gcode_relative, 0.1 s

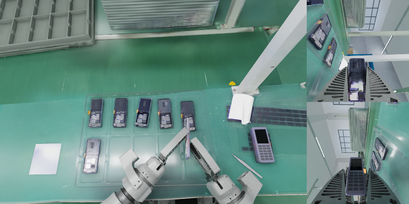R 499 -4 114, 82 57 -1, -1 0 -100, 68. L 531 31 115, 75 -66 0, 0 0 100, 50. Camera 383 89 732, 39 7 -92, 5 -100 -5

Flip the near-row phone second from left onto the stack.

T1 G91 G1 X0.6 Y0.9 Z0.8 A0.0 B0.0 C0.0 S69.6
T2 G91 G1 X-0.2 Y-0.6 Z0.4 A0.0 B0.0 C0.0 S39.8
